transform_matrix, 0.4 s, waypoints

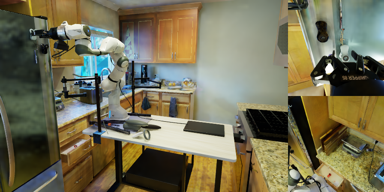R 150 658 712, 97 25 -6, -24 97 8, 65. Camera -934 1558 578, 36 -91 -20, -93 -37 0
matrix: -0.080 -0.240 0.967 0.150 0.064 0.967 0.245 0.658 -0.995 0.081 -0.062 0.712; gripper: 0.065

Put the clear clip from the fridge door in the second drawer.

matrix: -0.084 -0.248 0.965 0.168 0.067 0.965 0.253 0.669 -0.994 0.086 -0.065 0.710; gripper: 0.066
